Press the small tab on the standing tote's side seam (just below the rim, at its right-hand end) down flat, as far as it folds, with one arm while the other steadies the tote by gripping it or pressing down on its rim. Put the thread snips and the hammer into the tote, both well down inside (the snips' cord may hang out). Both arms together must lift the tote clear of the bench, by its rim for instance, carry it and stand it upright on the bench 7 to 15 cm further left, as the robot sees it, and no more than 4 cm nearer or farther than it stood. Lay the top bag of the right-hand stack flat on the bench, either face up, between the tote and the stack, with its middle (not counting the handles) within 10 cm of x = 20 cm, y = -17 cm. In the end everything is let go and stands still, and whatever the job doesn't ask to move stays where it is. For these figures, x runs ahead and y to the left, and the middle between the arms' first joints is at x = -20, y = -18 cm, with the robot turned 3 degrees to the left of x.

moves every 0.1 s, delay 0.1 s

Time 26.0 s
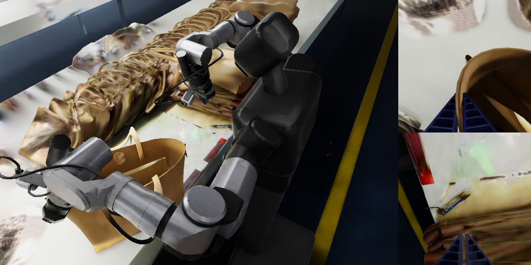C545 R501682474513598515419502559003e534611506 L397661337445582513522500598008e495611307

R526550526503490499500e519506519
R523551519501497499500e514506513
R516537515
R513525508
R506512503
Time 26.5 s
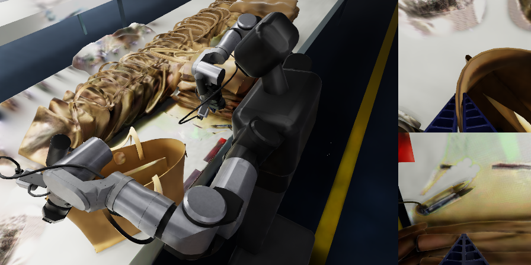C545 R511704485511597520413500549000e541616514 L397661337445582513522500598008e495611307

R503504501
hold
hold
R501510502
R502520503
R505532505
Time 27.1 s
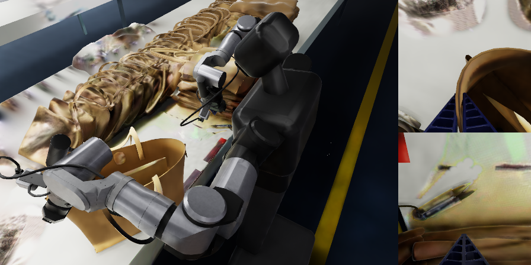C545 R512709487511597520413500549000e542619515 L397661337445582513522500598008e495611307

R505541507
R507535506
R506525503
R504512491
R505504480
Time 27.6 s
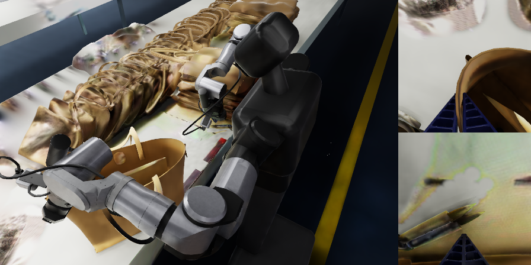C545 R514725489511597520413500549000e541627516 L397661337445582513522500598008e495611307

R503494482500499500514
R501486490500499500508
R501480495498506502511
R501477496497513504506
R503477495496522507516
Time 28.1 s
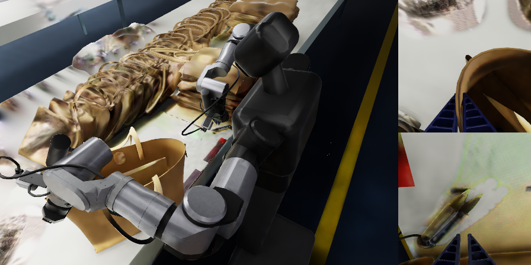C545 R516720483511598518416500555012e541625515 L397661337445582513522500598008e495611307

R505478494494530508512
R506479494492532508517
R505479494493532509512
R505484495495523507511
R504489496496514504506
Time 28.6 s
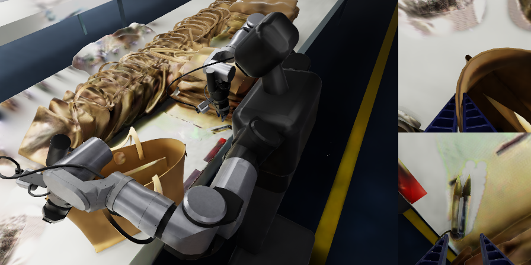C545 R519709480503600503457499590037e553619522 L397661337445582513522500598008e495611307

R502495497498507502500
hold
hold
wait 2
R500510500
R499521500500502500500
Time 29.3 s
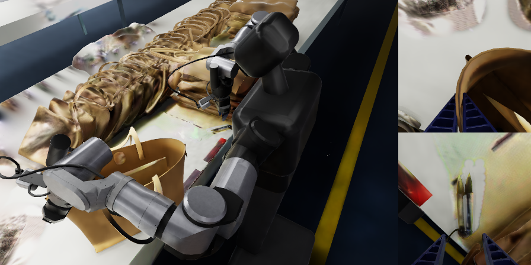C545 R519708479500600500465500594041e557618523 L397661337445582513522500598008e495611307

R501534500
R501541501500502499500
R503534500
R503524500
R501512500500500500460
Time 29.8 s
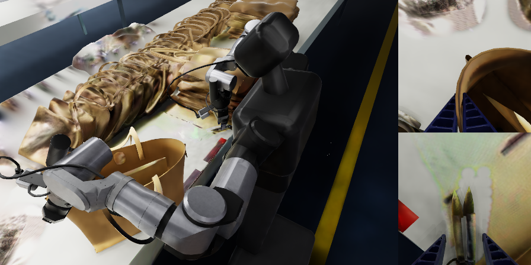C545 R519723479500600500468500595041e554626523 L397661337445582513522500598008e495611307

R502504500500500499460
R500501500500500500474
R500501500500500500478
R501500500500500500478
R501500500500500499478
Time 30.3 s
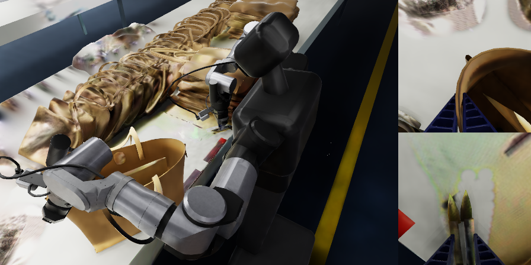C545 R519725479500600500468500595023e553628523 L397661337445582513522500598008e495611307

hold
hold
hold
hold
R494494499
R488488498
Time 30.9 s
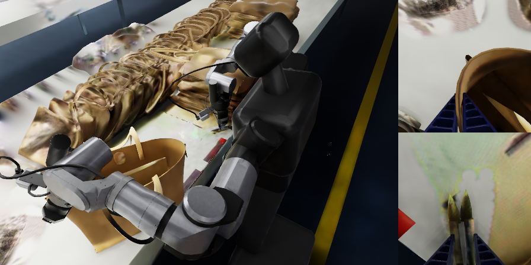C545 R519725479501600500468500595023e552628522 L397661337445582513522500598008e495611307

R467490495500504502490
R452495493500507502490
R440497491500509501490
R434498491500510501490
R432498491500510501490
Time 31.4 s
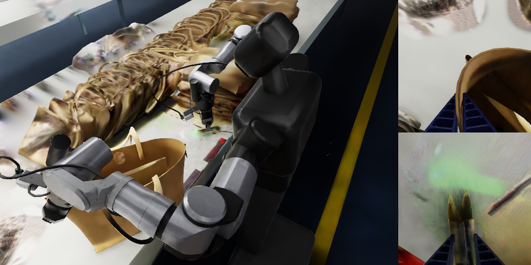C545 R499723475501600500477500597023e540630514 L397661337445582513522500598008e495611307

R433498491500510501490
R440499492500509501490
R447501494500508501490
R464505496500506501490
R478507498500503501490
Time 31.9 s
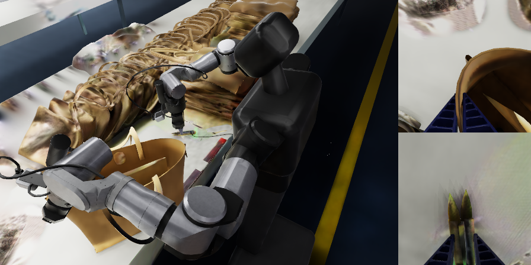C545 R470724470501600500491500600023e522635495 L397661337445582513522500598008e495611307

R490505500500501500516
R497501500500501500516
R499500500500500500513
hold
hold
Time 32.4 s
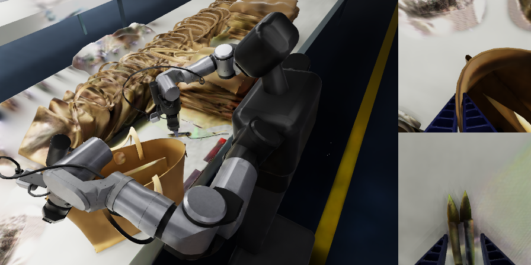C545 R465725470500600500492500600037e520637490 L397661337445582513522500598008e495611307

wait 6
R500491500
R500482500
R507475500500500501509
R516474499500500500509
R535481498500498500508
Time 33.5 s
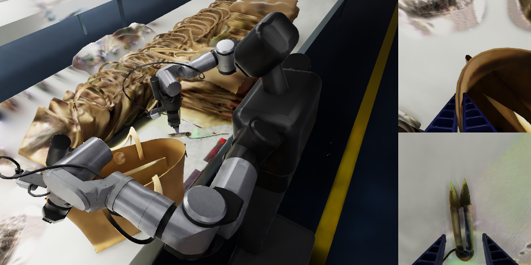C545 R468718470501600500493500600043e522632494 L397661337445582513522500598008e495611307

R551488497500497501500
R561491498500496500506
R563493497500496499505
R563493497500496499507
R564493497499496500505
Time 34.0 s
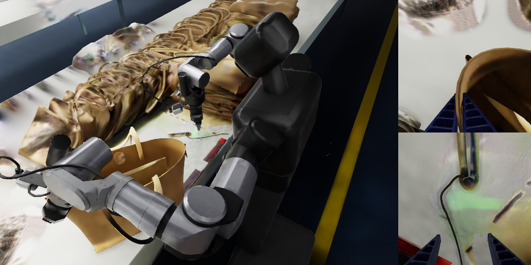C545 R495711470500600500490500600054e536624511 L397661337445582513522500598008e495611307

R560493497499496500506
R556493497500497500500
R540495498
R527497498
R512498499
